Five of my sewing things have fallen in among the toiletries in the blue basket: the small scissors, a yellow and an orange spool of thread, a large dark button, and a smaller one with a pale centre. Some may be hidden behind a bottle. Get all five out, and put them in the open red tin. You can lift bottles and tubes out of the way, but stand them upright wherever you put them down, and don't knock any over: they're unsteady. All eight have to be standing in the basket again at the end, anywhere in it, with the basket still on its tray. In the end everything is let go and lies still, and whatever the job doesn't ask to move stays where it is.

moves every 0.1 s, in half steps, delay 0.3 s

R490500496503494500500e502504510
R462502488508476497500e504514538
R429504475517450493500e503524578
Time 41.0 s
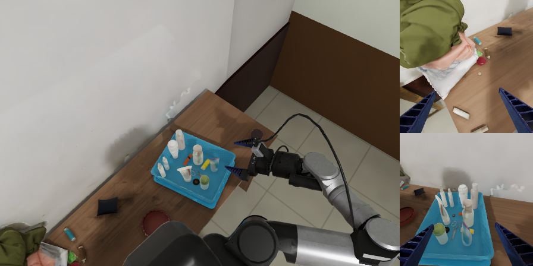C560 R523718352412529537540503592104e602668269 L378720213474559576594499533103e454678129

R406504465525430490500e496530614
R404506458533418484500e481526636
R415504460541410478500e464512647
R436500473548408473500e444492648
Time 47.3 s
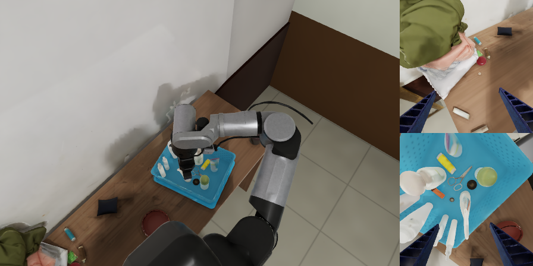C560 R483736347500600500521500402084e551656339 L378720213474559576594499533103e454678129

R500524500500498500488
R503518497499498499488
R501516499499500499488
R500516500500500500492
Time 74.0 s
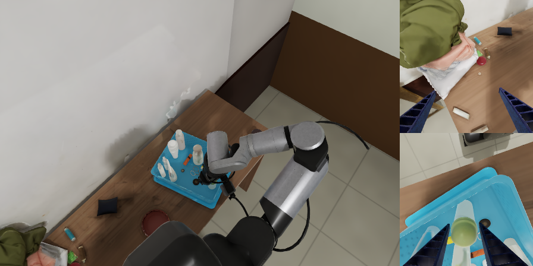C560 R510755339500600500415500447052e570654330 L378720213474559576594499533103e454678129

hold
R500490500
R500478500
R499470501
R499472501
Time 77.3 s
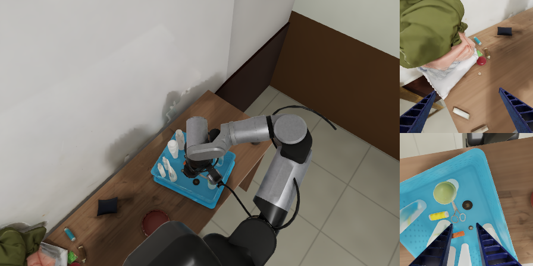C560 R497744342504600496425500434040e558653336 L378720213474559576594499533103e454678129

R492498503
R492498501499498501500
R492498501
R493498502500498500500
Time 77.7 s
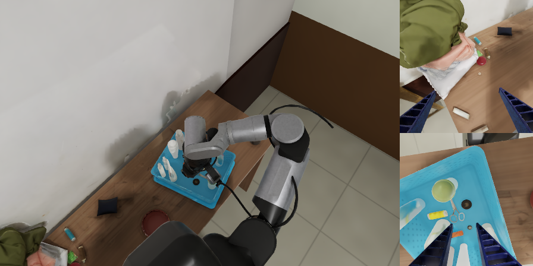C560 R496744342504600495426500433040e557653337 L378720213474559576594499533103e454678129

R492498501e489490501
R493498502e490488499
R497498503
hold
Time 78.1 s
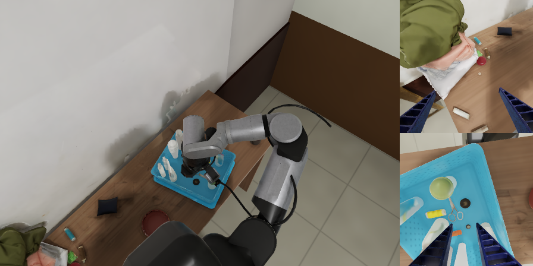C560 R494744342504600495427499432040e556654337 L378720213474559576594499533103e454678129

hold
hold
R497540503e488512508
R497616503e470538522
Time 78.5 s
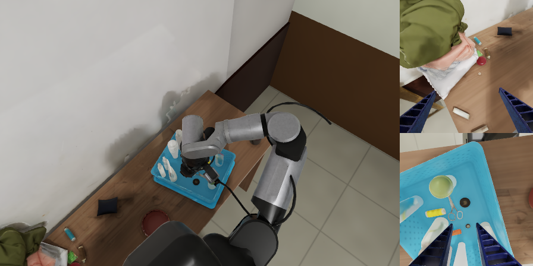C560 R494744342505600495427500432040e554652337 L378720213474559576594499533103e454678129

R508638494e466548523
R513578488e481528513
R505518497
hold
hold
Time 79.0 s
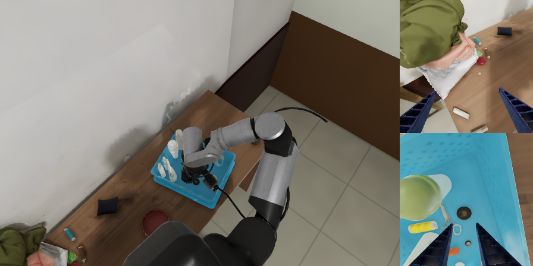C560 R493762343504600495427499432040e550658340 L378720213474559576594499533103e454678129

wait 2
R500508500
R500514500
R501516499
R501516499
R501516499
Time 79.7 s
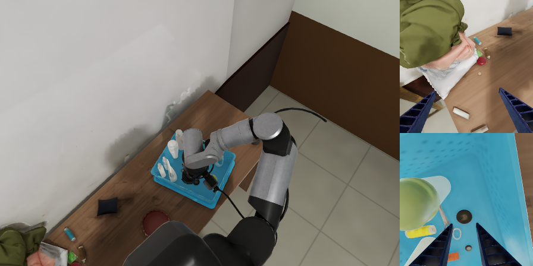C560 R493764343504600495427499432040e549659340 L378720213474559576594499533103e454678129

R503514500e503518503
R501512501e503518503
R500506500
R500504500
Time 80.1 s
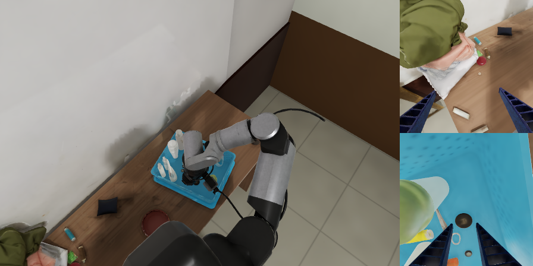C560 R493767342504600495427499432040e548660341 L378720213474559576594499533103e454678129

R500504500
R500506500
R500508500
R501506499500498500494
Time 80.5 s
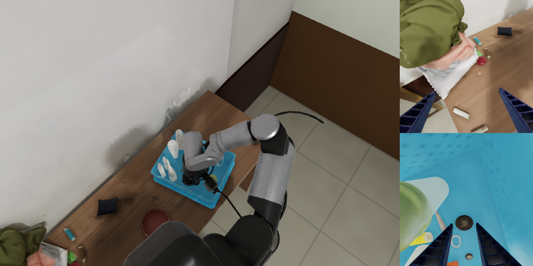C560 R494768342504600495427500432040e549662341 L378720213474559576594499533103e454678129

R503504500500498500494
R503504500500498500488
R506504500499500499488
R506504500499500499488
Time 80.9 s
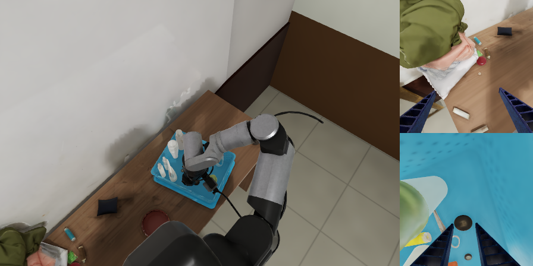C560 R493769342504600495427499431037e548662341 L378720213474559576594499533103e454678129

R506504500500502497488
R506504500500500497494
R505504497500500497494
R505498497500500500494
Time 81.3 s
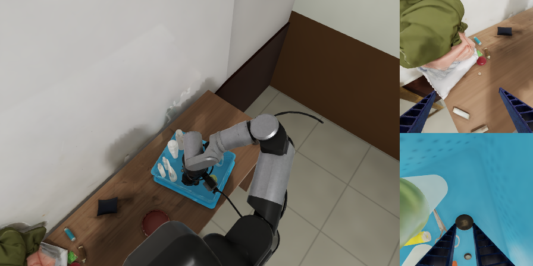C560 R493769343503600495428499431029e549662341 L378720213474559576594499533103e454678129

R506490500500500500504
R504484498
R501482499
R500488497
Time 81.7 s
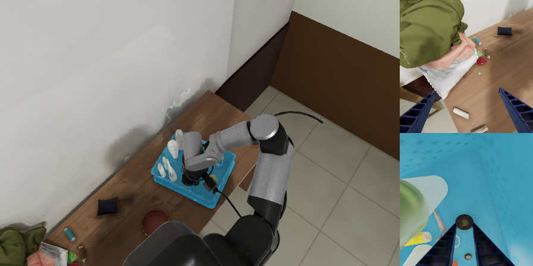C560 R493768343504600495427499431029e549662341 L378720213474559576594499533103e454678129

R500494500
hold
hold
hold
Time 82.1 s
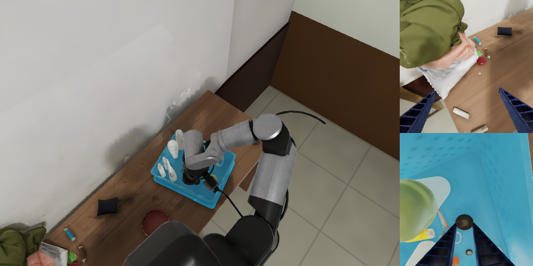C560 R494766343504600495427499431029e550661341 L378720213474559576594499533103e454678129

R490484499e494494500
R467444495e484480500
R444398488e474464496
R437370481e471454493
R447376475e477454490
R468414479e483468493
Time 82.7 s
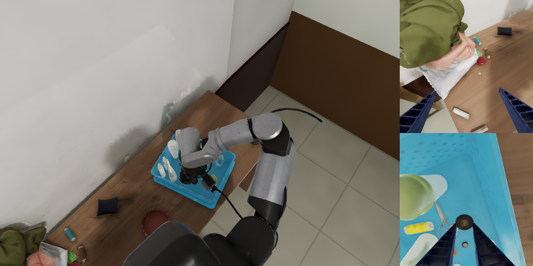C560 R490758341505600494427499432029e548658341 L378720213474559576594499533103e454678129

R485462492e493486496
R497492500
hold
hold
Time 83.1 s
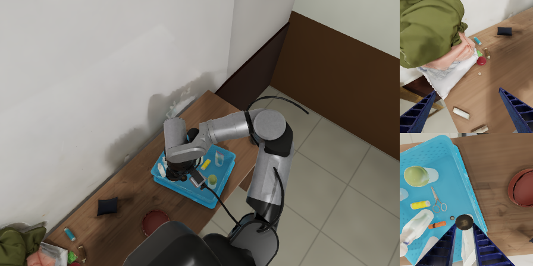C560 R482738337504600495427499431029e544651339 L378720213474559576594499533103e454678129

hold
R494504495e490500502
R476516482e469500505
R452530463e442502508
R436542443503500500500e418504505
R429552424e401506500
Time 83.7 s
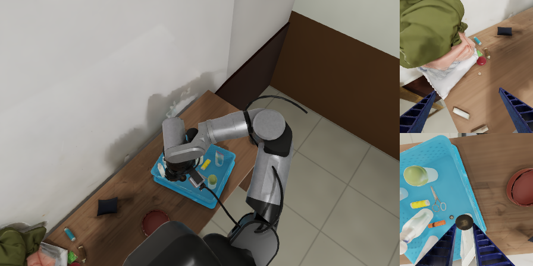C560 R481738337504600495427499431029e544651339 L378720213474559576594499533103e454678129

R432560408e393506491
R441564400e391508481
R454564395e395508474
R470562398e404510466
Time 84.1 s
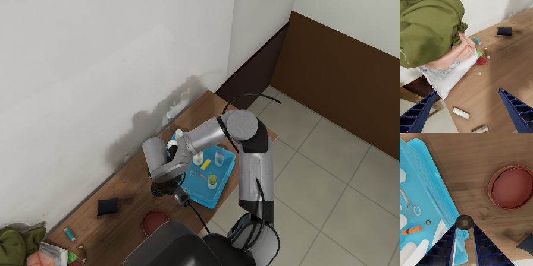C560 R467747323504600496426500432029e525652339 L378720213474559576594499533103e454678129

R483554410499496499500e420508467
R494540431e443506471
R499524459e468504482
R500510484e488502492
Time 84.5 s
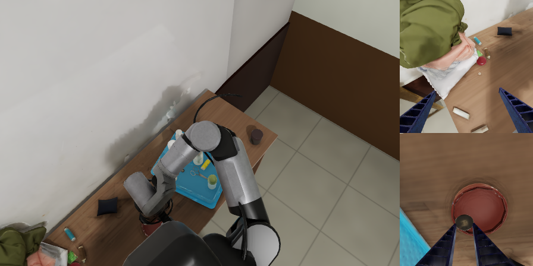C560 R458758305504600496426500432029e506653335 L378720213474559576594499533103e454678129

hold
hold
hold
hold
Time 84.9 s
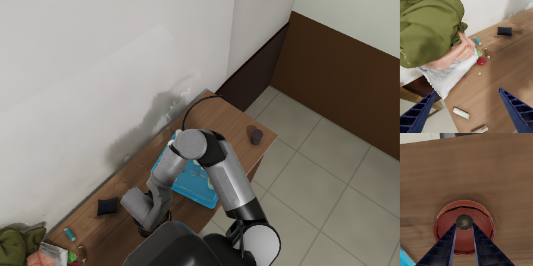C560 R457764295504600495427500431029e497655331 L378720213474559576594499533103e454678129

R501510499
R501518499
R504514498e507532514
R501514501e510538516
R499516499
R500514500
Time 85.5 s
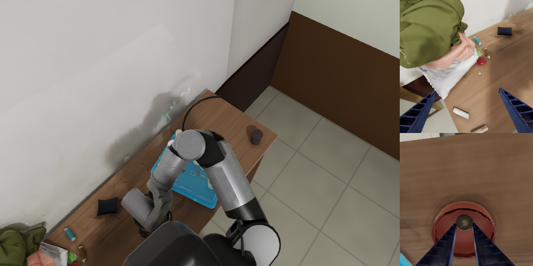C560 R457765295504600495428500431029e497655331 L378720213474559576594499533103e454678129

R501506499499500499514
R500502500499502499507e505512507
Re506510505
hold
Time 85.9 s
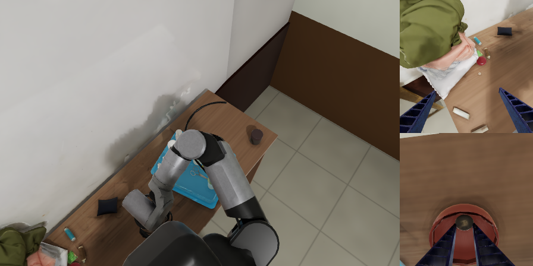C560 R457768295504600495428500431029e497661333 L378720213474559576594499533103e454678129

hold
hold
hold
R500492500
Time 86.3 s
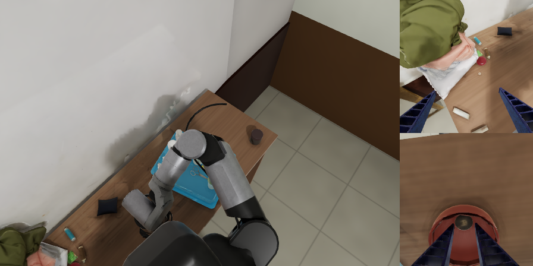C560 R457768295505600495427500431036e498662333 L378720213474559576594499533103e454678129

R501482499
R501476499500498500494
R501472499500498500494
R500472500500498500490
R499472499501498501493e512494505
R500484497e509502505
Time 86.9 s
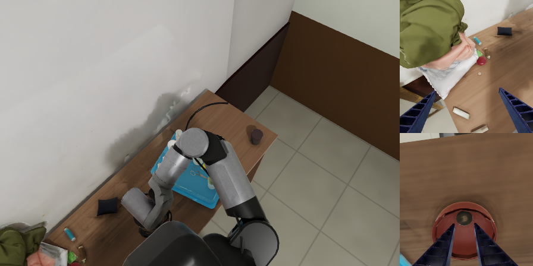C560 R458765295505600495427500432032e499660333 L378720213474559576594499533103e454678129

R501496496
hold
hold
hold
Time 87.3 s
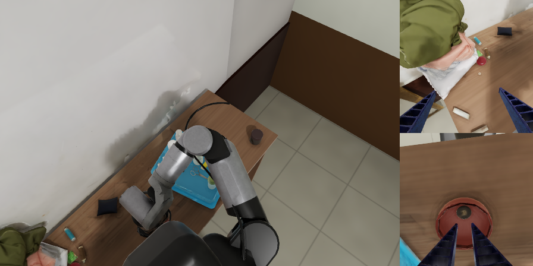C560 R457761295504600495427500431025e501659334 L378720213474559576594499533103e454678129

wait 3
R503496508e509498505
R512486532e531492514
R525472559500496500500e560484523
R540460581501494501500e585478527
R554454593503494500500e605476526
R570450596503494500500e620476518
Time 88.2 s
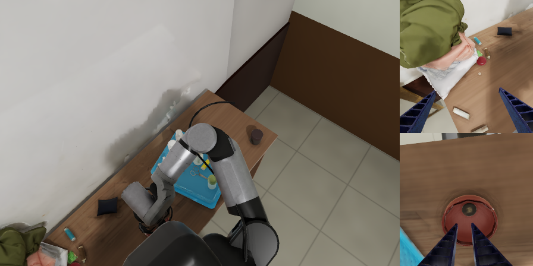C560 R459759300504600495429500430025e506658336 L378720213474559576594499533103e454678129

R582446591501494501500e632476507
R593448579500492500500e636480494
R592452565499492501500e629486484
R588458551500492503500e618490476
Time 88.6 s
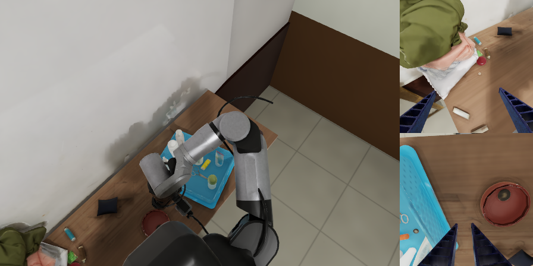C560 R469750317504600497432501426025e524654340 L378720213474559576594499533103e454678129

R579468535499494501500e597496471
R559478520499494501500e571498474
R535486509e541500483
R513494501e517500493
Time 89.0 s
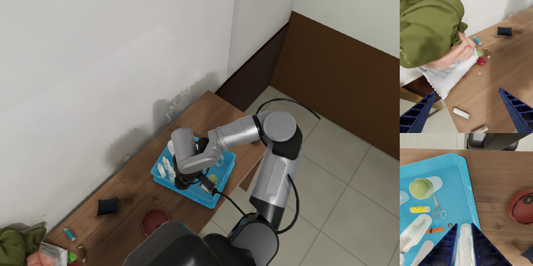C560 R490740332503600498438500422025e552651337 L378720213474559576594499533103e454678129

hold
hold
hold
hold
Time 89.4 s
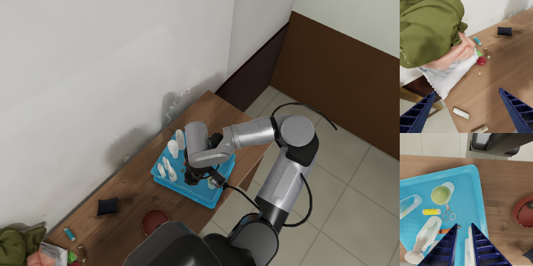C560 R496737334503600498439500421025e560651334 L378720213474559576594499533103e454678129

R495530517499500501500e495508506
R498598560497498503500e485528516
R523658589500496500500e479546524
R543642572501496496500e486542519
R533570529e495522509
R509516508
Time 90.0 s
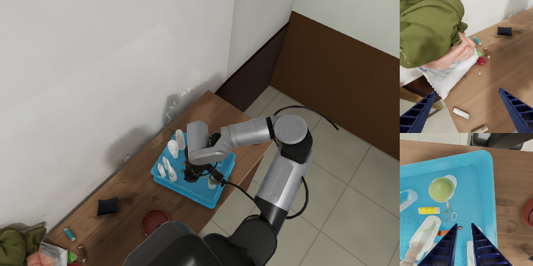C560 R495750342500600498442498419025e558654336 L378720213474559576594499533103e454678129

hold
R499500504
R499500504
hold
